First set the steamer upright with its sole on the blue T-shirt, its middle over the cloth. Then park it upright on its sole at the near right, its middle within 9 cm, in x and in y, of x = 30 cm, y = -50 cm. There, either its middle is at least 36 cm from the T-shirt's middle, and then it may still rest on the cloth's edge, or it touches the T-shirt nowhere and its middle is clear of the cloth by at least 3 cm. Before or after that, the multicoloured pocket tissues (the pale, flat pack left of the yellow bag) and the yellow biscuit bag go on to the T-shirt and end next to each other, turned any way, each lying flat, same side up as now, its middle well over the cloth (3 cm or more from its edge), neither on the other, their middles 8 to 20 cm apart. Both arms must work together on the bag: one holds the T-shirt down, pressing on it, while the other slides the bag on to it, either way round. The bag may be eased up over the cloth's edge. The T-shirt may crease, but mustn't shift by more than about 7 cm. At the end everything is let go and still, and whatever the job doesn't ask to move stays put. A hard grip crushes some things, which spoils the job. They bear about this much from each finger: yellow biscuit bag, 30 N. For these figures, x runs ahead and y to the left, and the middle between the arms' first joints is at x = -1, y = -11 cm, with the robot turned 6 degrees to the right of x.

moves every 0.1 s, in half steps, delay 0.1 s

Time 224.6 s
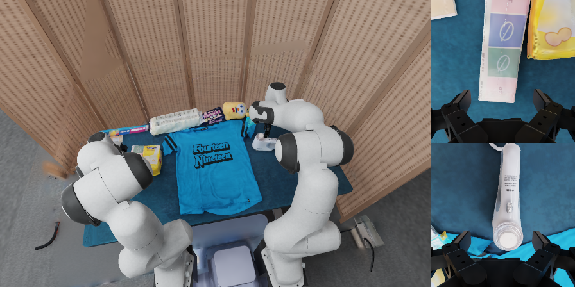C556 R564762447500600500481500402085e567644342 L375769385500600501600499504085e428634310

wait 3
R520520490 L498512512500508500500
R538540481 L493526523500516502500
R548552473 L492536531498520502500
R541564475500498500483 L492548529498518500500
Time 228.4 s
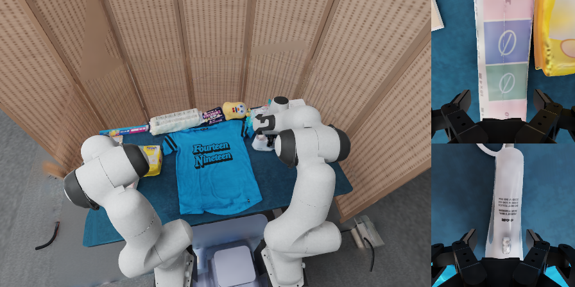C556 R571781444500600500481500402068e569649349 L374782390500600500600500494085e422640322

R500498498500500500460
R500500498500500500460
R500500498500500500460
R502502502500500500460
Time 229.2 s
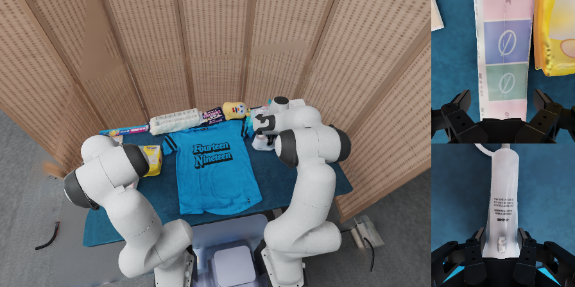C556 R571780443500600500481500402044e569649348 L374782390500600500600500494085e422640322

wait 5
R500472502 L502500500
R500442502 L502502500
R500432502
R477422483 L502504500
R454420465498498500490 L502506500
R438426451 L502508500
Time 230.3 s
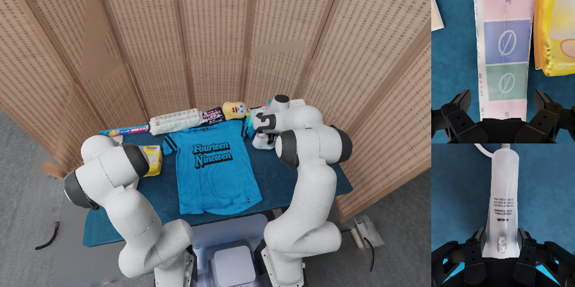C556 R570776444500600501481501402044e568647346 L374782390500600500600500494085e422640322

R423440436 L502508500
R414452426498500500490 L502510500
R414462420 L502512500
R438466439 L502512500
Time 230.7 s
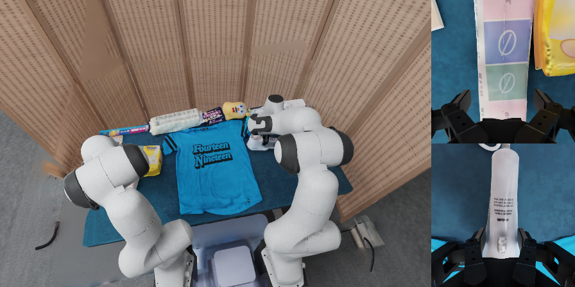C556 R562772439500600500484500401044e566643341 L374782390500600500600500494085e422640322

R442466442 L502514500
R439466445502504498490 L502516502
R430468442 L502516502
R444468454 L499516504
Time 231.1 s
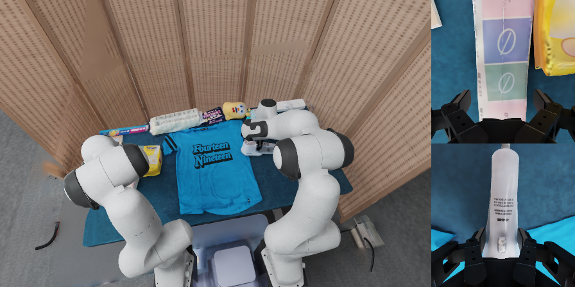C556 R551772429499600498485498401044e563640336 L374783390501600499600499494085e422640322

R439468449504502499490 L499516504
R437468447 L499518506
R430470442 L499518506
R444470454505504497490 L499516506
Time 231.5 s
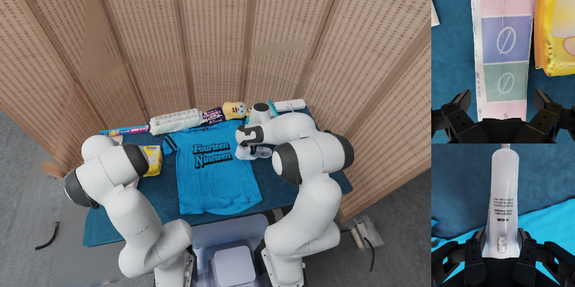C556 R542772422499600497487497401044e562638332 L374784390501600499600499494085e422641323

R440468452505502497490 L499518506
R437468449505502497490 L499518506
R429468444507502497490 L499520506
R446470455507504497490 L499516506
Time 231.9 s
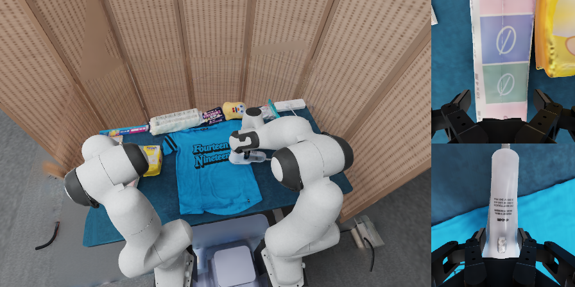C556 R533772415499600497488497401044e560637329 L374786389501600499600499494085e421641324

R449484458507504497490 L497518506
R458496463507504497490 L497518507
R461504468505504497490 L497518507
R468500473505502497490 L497516507
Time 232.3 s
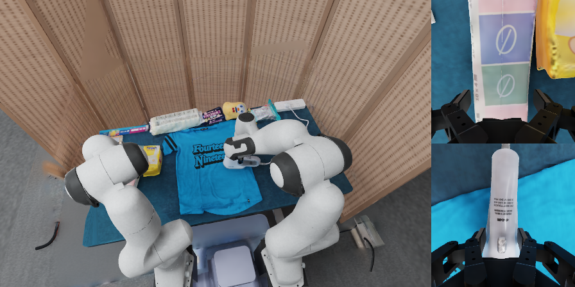C556 R525773409499600497488497401044e558636326 L374787389501600499600499494085e421642325

R478504486505502497490 L497516507
R486508497507504497490 L497516507
R491510504505504497490 L497516507
R491512506504504499490 L497516507
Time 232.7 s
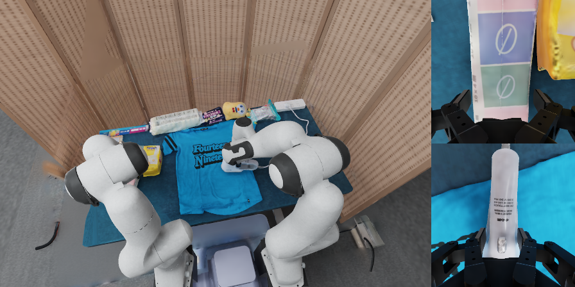C556 R523776405499600498488497401044e557636326 L374788389501600499600499494085e420642325

R491504506504504499490 L497514507
R493502507504504499490 L497516507
R493502507505504497490 L496516509
R493502507505504497490 L496518509
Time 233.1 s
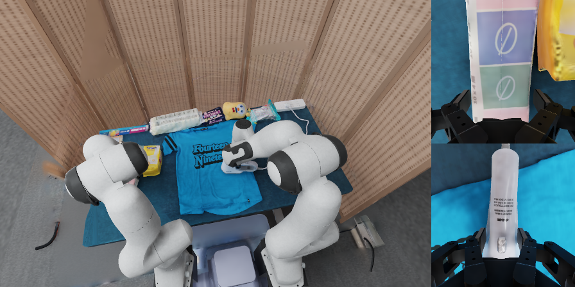C556 R523779405499600497488497401044e557637329 L374789389501600499600499494085e420643326

R493504507505504497490 L496518509
R493504507505504497490 L496516509
R493502505 L494512509
R493502505 L494510509
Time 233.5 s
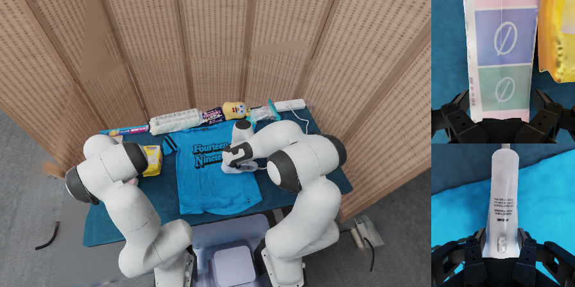C556 R523779405499600498488498401044e557638329 L375790389501600499600499495085e420643327

R493502505 L494508509
R493502505502504498524 L497508507
R493502505502504498524 L497506506
R493502503502504498524 L498504502
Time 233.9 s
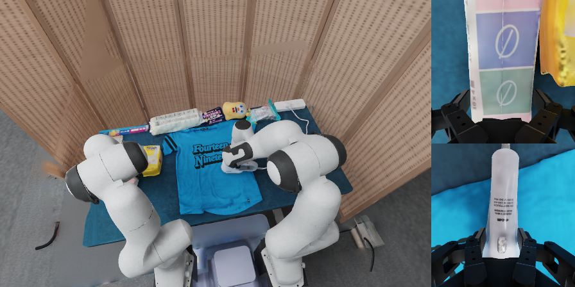C556 R523779406499600499488499401047e557638329 L374791390500600500600500494085e419644327

R494502501500502498517
R496502497498500500508
hold
hold
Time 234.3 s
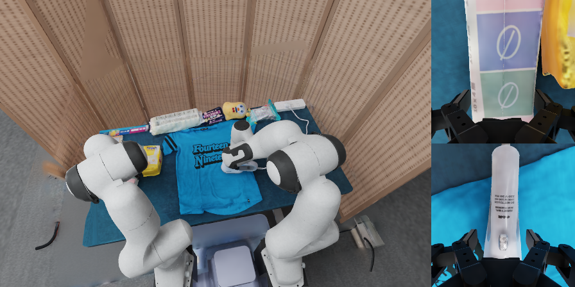C556 R522779406500600500487500401068e556638329 L374792390500600500600500494085e419644328

hold
hold
hold
hold
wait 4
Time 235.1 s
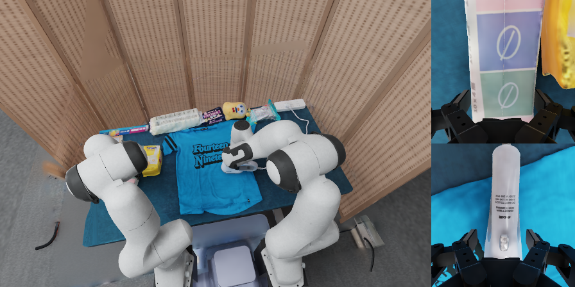C556 R522780406500600500487500401068e556638330 L374792390500600500600500494085e419644328

hold
hold
hold
hold
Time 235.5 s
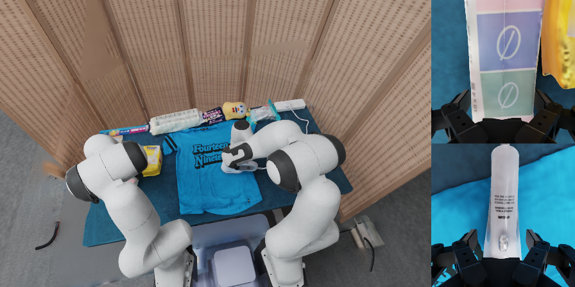C556 R522780406500600499487499401068e556638330 L374792390500600500600500494085e419644328

hold
R500500500502500500460 L502498500500502500460
R500500500502500500460 L502498500500502500460
R500500500502500500460 L502498500500500500460
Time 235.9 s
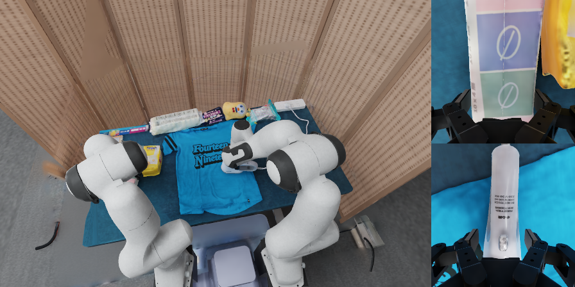C556 R522780406500600499487499401059e556638330 L374792390500600500600500494078e419644328

R500500500502500500460 L500498498500500500460
R500500502502500500460 L503502496500500500460
R500500500502500500460 L503502496500500500460
R500500500502500500460 L501502496500500500460
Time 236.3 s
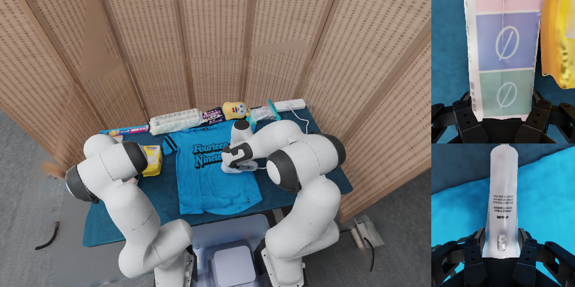C556 R522780406500600499487499401045e556638330 L374791391500600500600500493066e419644328

hold
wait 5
R500480502 L500464498
R500462502 L500426498
R506436499 L500380498
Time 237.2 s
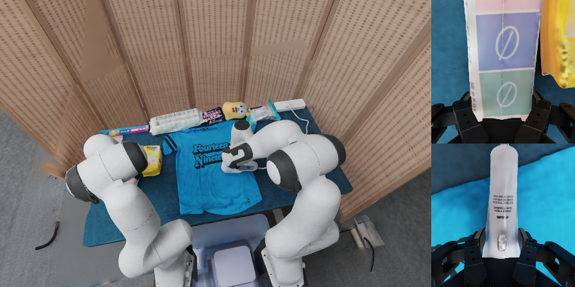C556 R522780406499600499487499401045e557638329 L374791390500600500600500493066e420643326

R515414497 L500342500
R535416488 L522346502
R552426482 L544368503500498502490
R559444477498498498490 L559402501
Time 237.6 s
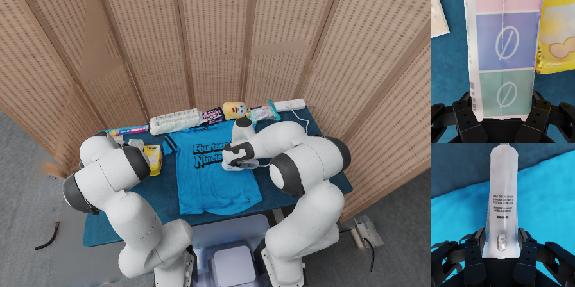C556 R524774407499600501487501401045e558636325 L375774392501600502600499493066e425637317

R562460473 L577442501495494503490
R560470473496496499490 L589470505495492503490
R560474475 L594486508495492505490
R544474482 L572490506495492505490
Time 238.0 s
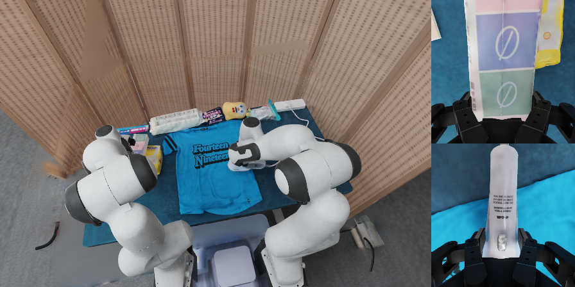C556 R532771404500600501489501401045e561633320 L386766392502600502600498494066e431633309

R544472484 L569488509497492506490
R546470484 L569486511499490506490
R552470484500498500490 L577484515499490506490
R542470486 L560484514499492506490
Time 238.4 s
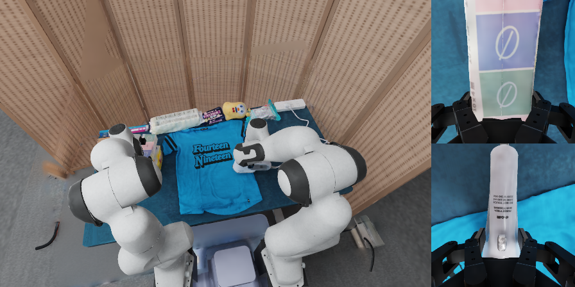C556 R539771402500600500489500401045e562633317 L399767393503600500600497497066e434633308

R543472486 L566484515501492506490
R545472486500496500490 L570484516501492506490
R552472486 L580486518501490506490
R543474490 L564486517503492507490
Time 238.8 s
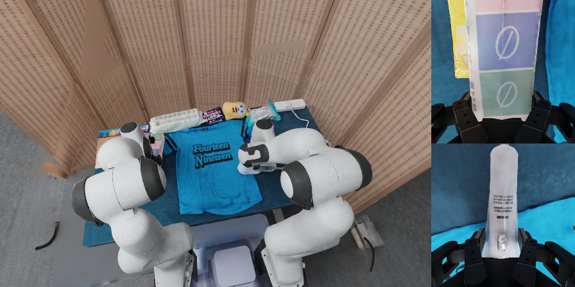C556 R546771399500600499491499400045e564632315 L410767395503600499600497499066e437632307

R547474489 L568486519503492507490
R547474489502498502490 L570488520503492507490
R554474486 L580488520503490507490
R543474490 L564488518503492507490
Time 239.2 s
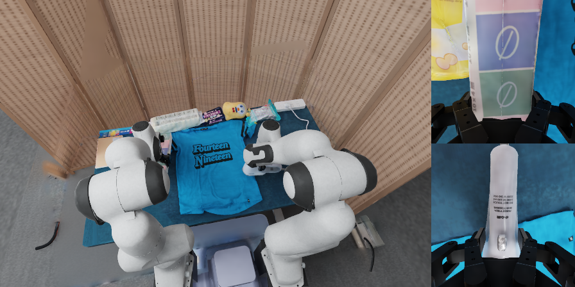C556 R553771398500600498492499400045e565631312 L422767396503600499600497501066e439632307

R543474490504498501490 L568490519503492507490
R545474490 L571494520503492507490
R549474489504496501490 L581496524503490507490
R542474492 L563496520503492507490
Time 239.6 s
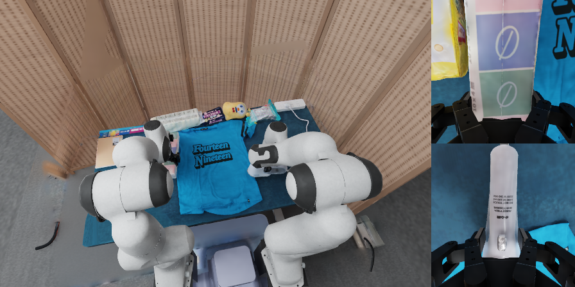C556 R558771396500600499492499400045e566631310 L432767397502600499600498503066e441632307

R547474491 L567500523503492505490
R549476491502496500490 L570506526503492505490
R555476490 L580512528503490505490
R544476492 L566512527501492504490
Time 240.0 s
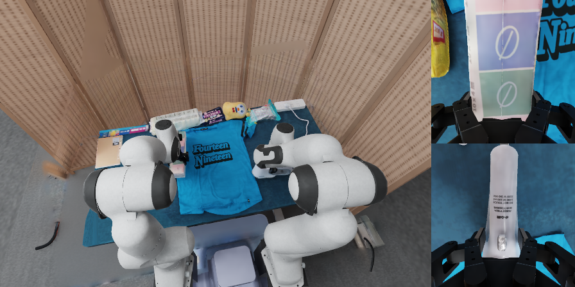C556 R565771394500600499494499400045e568631308 L444768398502600500600498506066e443632308

R548476493 L572514530501492504490
R549476491502496498490 L575516535501492504490
R555476488 L584516541501492504490
R547476491 L568512540501492504490
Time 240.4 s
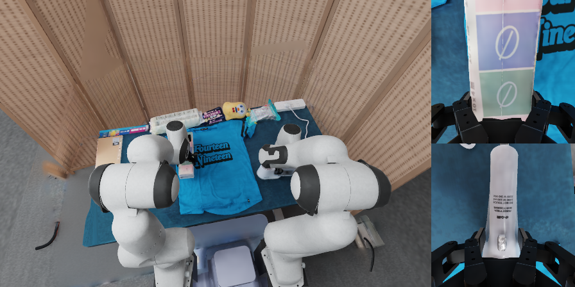C556 R572771392499600498494498400045e569630307 L455770399502600499600498509066e445633310

R549480491504496499490 L574514541501492504490
R548484493504496499490 L577516542503492505490
R553488492502494498490 L587520543503490505490
R544486494 L574516541504492503490
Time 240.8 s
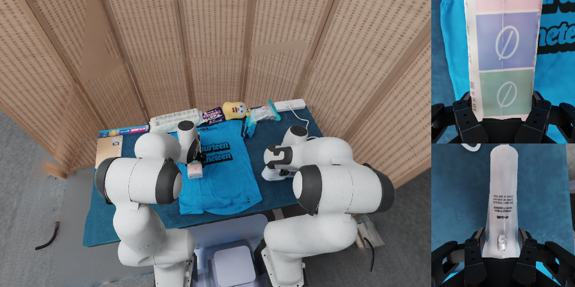C556 R578771390499600499495499400045e570630305 L465773400501600499599499511066e446634314

R531496498 L577518542502492502490
R520506502 L579518542502492502490
R514518503 L589520544503492505490
R511516504 L574516541503492505490
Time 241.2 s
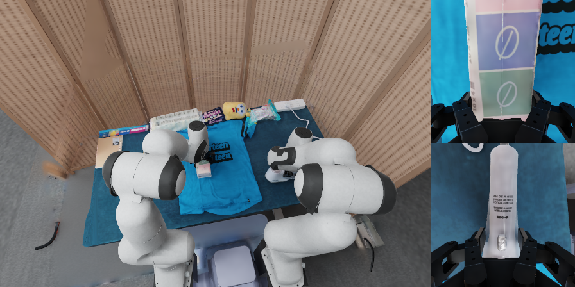C556 R582772389499600499496499400045e571630305 L476775402501600499599499513066e448636319

R511516506 L572528540504492503490
R513514509 L564536539504492503490
R510510510 L558542538502492502490
R510506510 L550538536502494502490
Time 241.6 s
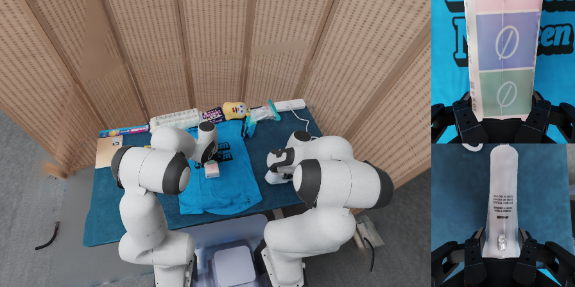C556 R583776388500600499497499400045e571631309 L487779403501600499599499515066e451639325

R508504510 L534538535504494503490
R508502512 L520536534503496505490
R508502512 L510532533503496505490
R508500512 L506528532503496505490
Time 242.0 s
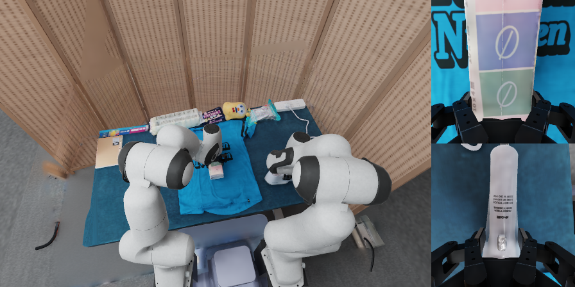C556 R583778388500600499497499400045e571631312 L492784404502600498599499516066e453642330

R508498512 L506520532505496505490
R506498511 L506518532505496505490
R506500511 L506518530505496505490
R506502511 L506518530506496503490
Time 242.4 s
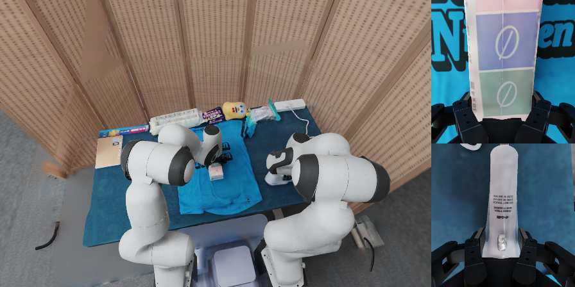C556 R583780388500600499497499400045e571632313 L491788404501600498599499516066e453644333

R506502511 L507520528506496503490
R506500511 L507514528503498505490
R506498511 L505512525503498505490
R506498511 L506510524503498505490
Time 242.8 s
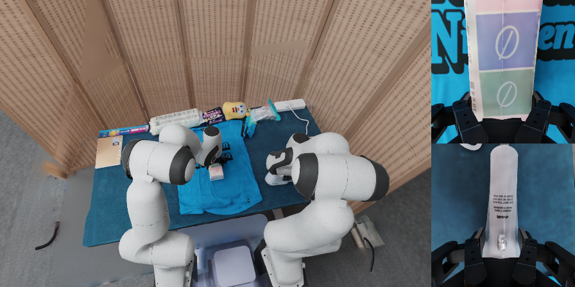C556 R583780388501600499498499400045e571632314 L491790405502600499599498516066e453645334

R506498511 L506510524503498505490
R506498511 L508510524503496505490
R506498511 L508508524503496505490
R504498509 L506508522
R503498507 L505506515
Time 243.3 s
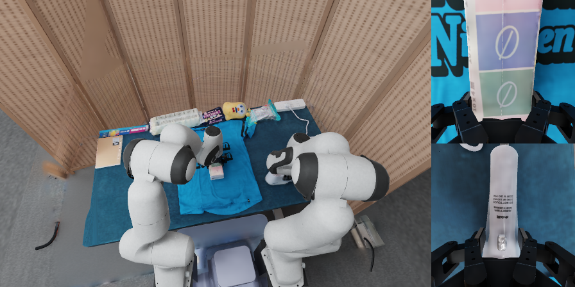C556 R584780389500600500497500400045e571632314 L492790406500600500599500517066e454645335

R499498504 L500504508
hold
R496498499 L496502497
R496498499 L496502497
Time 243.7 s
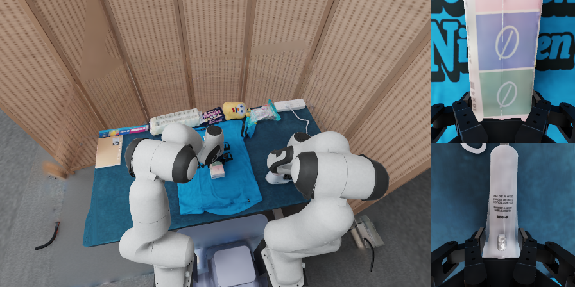C556 R584780389500600500497500400045e571632315 L493791408500600501598500518067e455647336

R496498499 L496500497
R496498499 L496500497
R496498497 L496500497
L496500497
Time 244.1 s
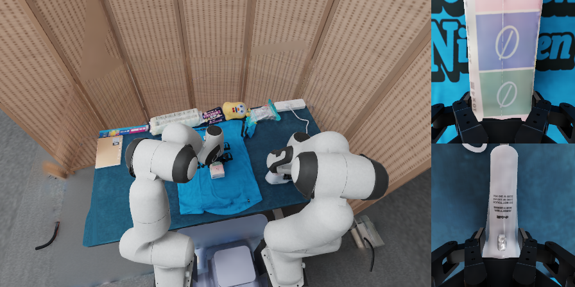C556 R584780390500600500498500400045e571632315 L493791408500600501598500518067e455647336

L496500497
L497500495
L497500495
L497500495
L497500495
L499500496
L499500496
L499500496
hold
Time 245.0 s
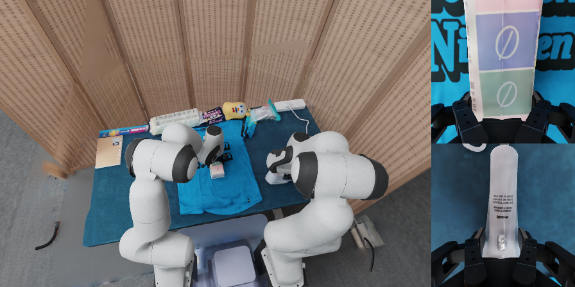C556 R584780389500600499498499400045e571632315 L492791408500600500598500518067e455647336

R500498498500502500527 L498500498500500500519
R500498498502502500527 L498498498500500500519
R500498500502502500527 L498498498500500500519
R500500498500500500520 L502498500500502500513
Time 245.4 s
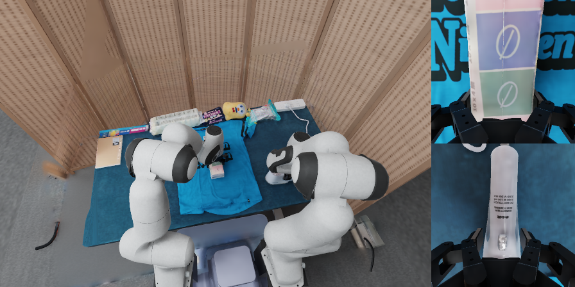C556 R584780390500600500498500400052e571632315 L492791408499600500598501518072e455647336

R499506494498500500511 L506496503502502498505
R500510492 L506496503
R499510494 L506496503
R501510496 L506496503
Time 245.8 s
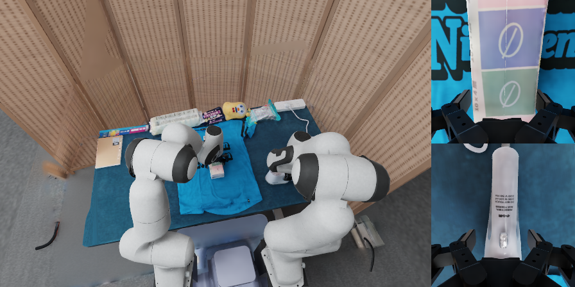C556 R584779390500600500497500400072e571632314 L492792407499600499598501518085e455647336

R500508498 L506496503
R500508500 L506496503
R502506500 L504496503
R502504502 L502496500
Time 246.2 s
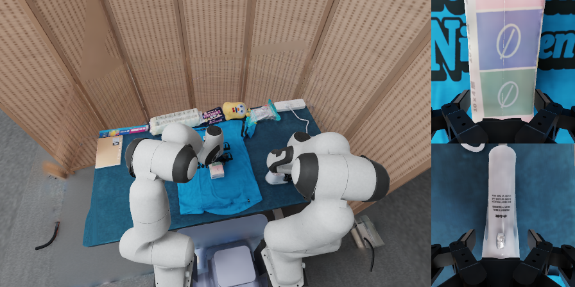C556 R584780389500600499497499400072e571632314 L492791408499600500598501518085e455647336

R501502504
R501462504 L500462500
R501424506 L498428500
R479390504502498502500 L492386498
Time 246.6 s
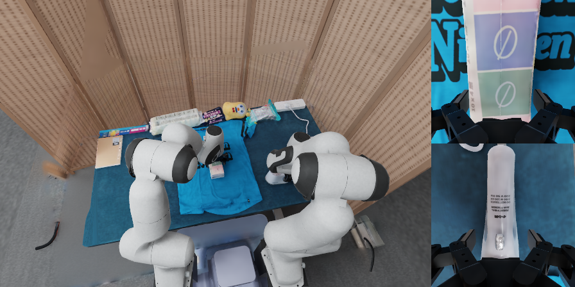C556 R584779389500600499497499400072e571632313 L493790408500600501598500518085e455646335

R457366500503498505500 L485358493
R427396496503496507488 L465378489496506499500
R406434490502494509488 L452410487498514498500
R393472485500494510492 L442446485499520496500
